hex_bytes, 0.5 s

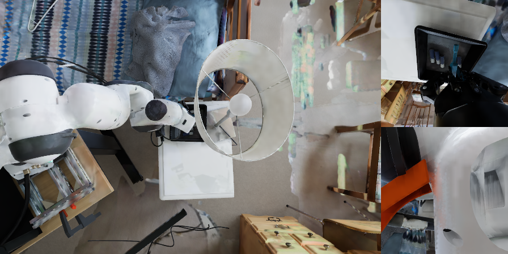R 1 1086 161, 32 94 7, -19 -1 98, 22. Camera 1230, 0 99 11, 100 0 0

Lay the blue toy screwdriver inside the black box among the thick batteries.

8338048D5800800800FFE
